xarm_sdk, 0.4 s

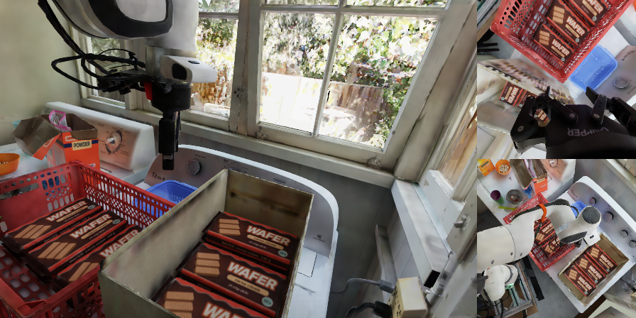R 493 13 272, 0 2 -100, 62 78 2, 88. Camera 240 -392 482, 70 60 -38, 68 -73 11
arm.set_servo_cartesian([492.8, 12.7, 272.1, 178.8, -0.7, 141.7])
arm.set_gripper_position(847)

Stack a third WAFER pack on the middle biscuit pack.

arm.set_servo_cartesian([454.4, 59.3, 280.4, 180.0, -0.3, 152.5])
arm.set_gripper_position(850)
